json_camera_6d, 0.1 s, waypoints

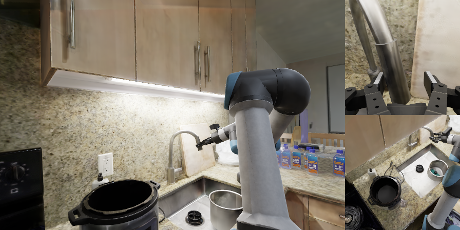R 183 194 1006, -70 46 54, 61 -1 79, 53. Camera 599, -2 -100 0
{"arm": {"position": [0.183, 0.194, 1.006], "rotation": [-0.369, -0.889, 0.269, 0.607, -0.011, 0.795], "gripper": 0.053}}

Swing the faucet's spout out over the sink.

{"arm": {"position": [0.185, 0.195, 1.008], "rotation": [-0.368, -0.889, 0.272, 0.607, -0.008, 0.795], "gripper": 0.053}}
